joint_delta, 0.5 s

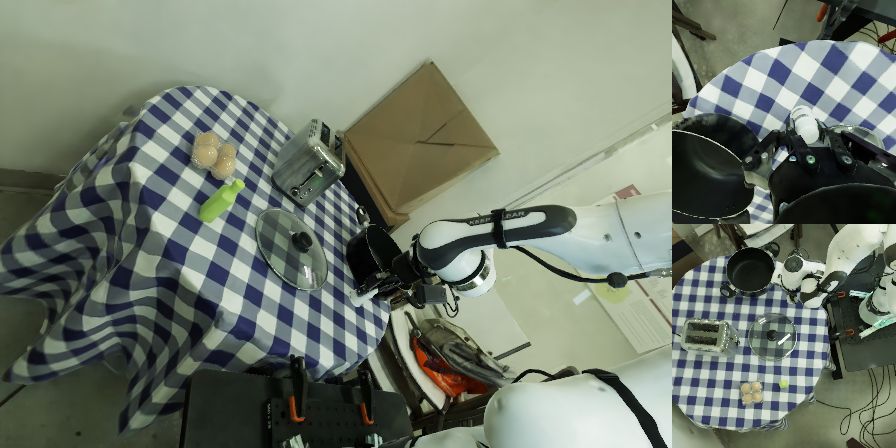R joints -14 6 -4 -153 -1 161 -32, 398 -131 84, 1 -1 -100, -25 97 -1, 38. Camera 7 538 493, 63 -65 -43, -17 -66 73

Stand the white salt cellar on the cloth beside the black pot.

R486604501544520557466462
